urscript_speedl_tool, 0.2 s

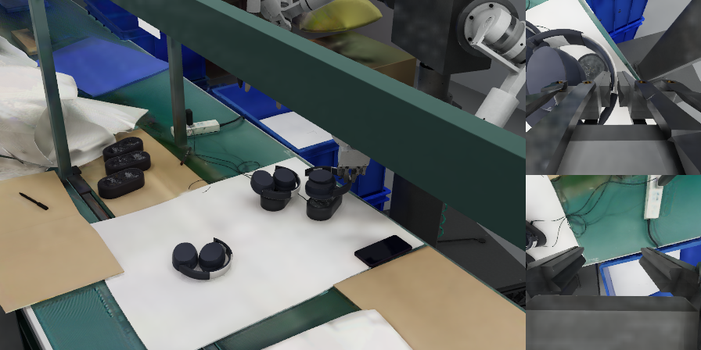R -44 884 2274, -5 100 -3, -30 1 96, 74. L 276 1057 1796, 2 85 52, 100 -3 1, 9. Camera 1188, 0 50 86, 100 0 0

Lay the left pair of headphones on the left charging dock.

speedl(in_tool([0.000, 0.000, 0.000, 0.00, 0.00, 0.00]), a=5) # right
rq_move(0) # right
speedl(in_tool([0.070, 0.035, 0.014, 0.00, 0.02, 0.08]), a=5) # left
rq_move(255) # left
